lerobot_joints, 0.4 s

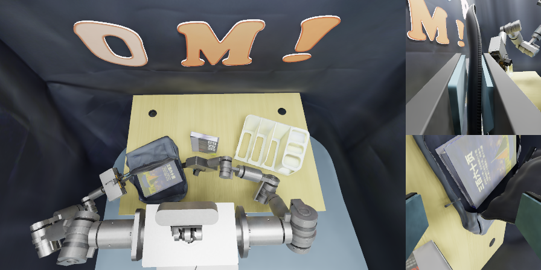R joints 135 -93 20 92 46 -65 84, 325 29 150, 7 66 -74, 6 74 67, 73. L joints -70 -36 140 -85 -4 -77 -3, 273 332 220, 38 -87 30, -89 -43 -14, 10. Camera 16 -41 1334, 39 -1 -92, -2 -100 0
{"right_j1.pos": 134.9, "right_j2.pos": -92.9, "right_j3.pos": 19.9, "right_j4.pos": 91.9, "right_j5.pos": 46.4, "right_j6.pos": -65.4, "right_j7.pos": 83.7, "right_grip.pos": 89, "left_j1.pos": -70.1, "left_j2.pos": -36.3, "left_j3.pos": 139.8, "left_j4.pos": -85.4, "left_j5.pos": -4.3, "left_j6.pos": -77.2, "left_j7.pos": -3.2, "left_grip.pos": 12}

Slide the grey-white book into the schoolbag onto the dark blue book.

{"right_j1.pos": 147.9, "right_j2.pos": -87.7, "right_j3.pos": 29.7, "right_j4.pos": 95.8, "right_j5.pos": 64.4, "right_j6.pos": -78.4, "right_j7.pos": 66.8, "right_grip.pos": 80, "left_j1.pos": -70.1, "left_j2.pos": -36.3, "left_j3.pos": 139.8, "left_j4.pos": -85.4, "left_j5.pos": -4.3, "left_j6.pos": -77.2, "left_j7.pos": -3.2, "left_grip.pos": 5}
